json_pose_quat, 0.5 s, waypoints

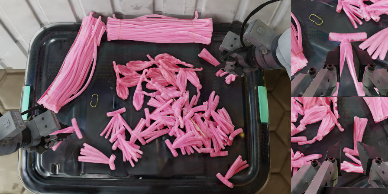R 522 -156 86, 24 40 -88, 87 -50 1, 26. L 340 247 78, 26 -55 -79, -90 -43 0, 20. Camera 95 48 1150, 30 0 -95, -1 -100 0
{"right": {"position": [0.522, -0.156, 0.086], "rotation": [0.118, -0.841, -0.485, -0.210], "gripper": 0.026}, "left": {"position": [0.340, 0.247, 0.078], "rotation": [0.173, 0.801, -0.505, 0.271], "gripper": 0.020}}

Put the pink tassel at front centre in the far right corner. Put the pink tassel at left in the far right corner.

{"right": {"position": [0.482, -0.161, 0.091], "rotation": [0.138, -0.794, -0.558, -0.198]}, "left": {"position": [0.359, 0.187, 0.088], "rotation": [0.173, 0.796, -0.510, 0.277], "gripper": 0.000}}
